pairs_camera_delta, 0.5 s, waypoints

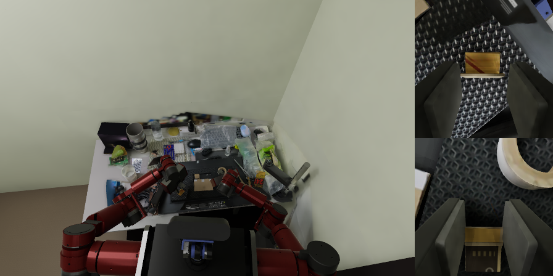R 81 253 1410, -16 28 95, 91 -33 25, 25. L -161 286 1337, 14 65 74, -59 66 -47, 32. Camera 1380, 2 -56 -83

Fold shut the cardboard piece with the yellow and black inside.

R: position x=+8 y=+10 z=-6 rotation rx=+26.6 ry=-10.2 rz=+7.4 grip=-5 | L: position x=+0 y=+0 z=+0 rotation rx=+0.1 ry=+0.0 rz=+0.2 grip=-2
